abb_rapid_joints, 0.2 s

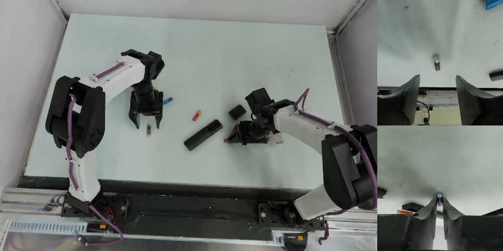R joints 23 98 50 -39 -12 107, 244 -130 13, -1 21 -98, -99 -10 -1, 9. L joints -22 119 86 -68 5 -25, 278 166 41, -20 -1 -98, 6 -100 0, 61. Camera -27 21 821, 36 1 -93, 5 -100 1
T_ROB_R: MoveAbsJ [22.5,98.1,50.5,-38.7,-12.2,107.2], vmax, fine, tool0;
T_ROB_R: g_MoveTo 9.2;
T_ROB_L: MoveAbsJ [-21.7,119.3,86.2,-67.8,4.9,-24.8], vmax, fine, tool0;
T_ROB_L: g_MoveTo 60.9;

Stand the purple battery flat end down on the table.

T_ROB_R: MoveAbsJ [22.4,98.1,50.4,-39.1,-12.5,107.1], vmax, fine, tool0;
T_ROB_R: g_MoveTo 0.0;
T_ROB_L: g_MoveTo 61.8;
